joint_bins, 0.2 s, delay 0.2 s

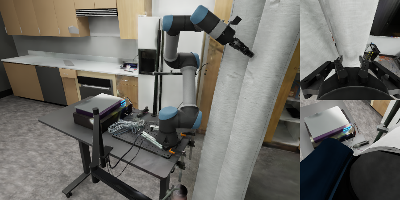R joints -41 -132 93 -60 -34 -80, -327 -162 624, -60 -57 -56, -68 73 -1, 59. Camera -703 661 746, 73 -54 -41, -59 -80 0

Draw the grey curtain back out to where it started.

140 133 131 105 123 147 254
